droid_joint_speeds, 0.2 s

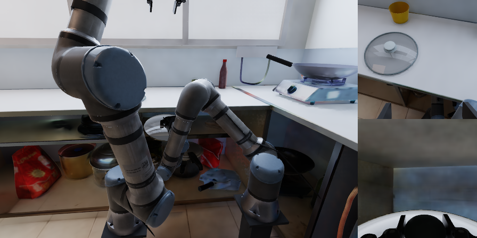R joints -27 -138 -114 85 40 -10, 565 89 522, 97 21 14, 21 -98 0, 50. L joints -131 -76 -41 -128 122 -49, 208 110 1073, 62 17 -77, 26 -97 0, 88. Camera -554 122 935, 93 -9 -35, -10 -100 0

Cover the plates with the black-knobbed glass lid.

[-0.11, -0.04, 0.15, -0.13, 0.10, 0.03, 0.89, 0.00, 0.00, 0.00, 0.00, 0.00, 0.00, 0.00]
